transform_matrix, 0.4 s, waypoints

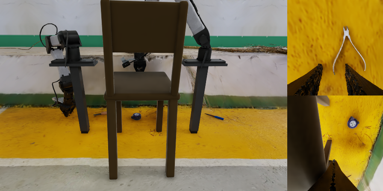R 79 -3 314, -11 -3 -99, 99 3 -11, 0. L 184 488 16, 11 23 -97, 96 -28 4, 40. Camera -830 5 585, 92 -3 -39, -3 -100 1
right matrix: -0.032 0.993 -0.111 0.079 0.999 0.029 -0.032 -0.003 -0.029 -0.112 -0.993 0.314; gripper: 0.000
left matrix: 0.256 0.960 0.110 0.184 0.933 -0.276 0.232 0.488 0.253 0.043 -0.966 0.016; gripper: 0.040

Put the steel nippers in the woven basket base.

right matrix: -0.005 0.976 -0.216 0.049 1.000 0.001 -0.018 -0.007 -0.018 -0.216 -0.976 0.319
left gripper: 0.035
